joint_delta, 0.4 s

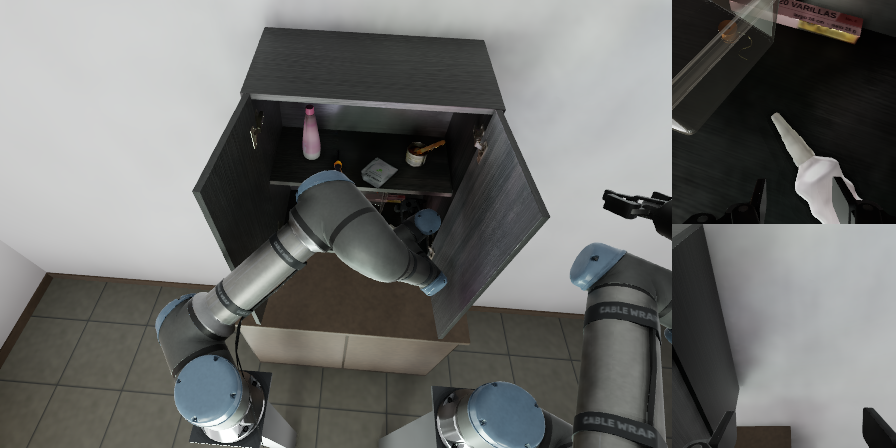R joints -116 -60 -128 -28 111 -16, 376 -505 656, 84 -1 -54, 0 -100 2, 88. L joints 37 -28 83 -158 -66 -69, 647 -175 65, 45 7 -89, 30 -95 7, 50. Camera -104 45 1180, 57 2 -82, 7 -100 2

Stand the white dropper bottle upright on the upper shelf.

L506509480518486498499
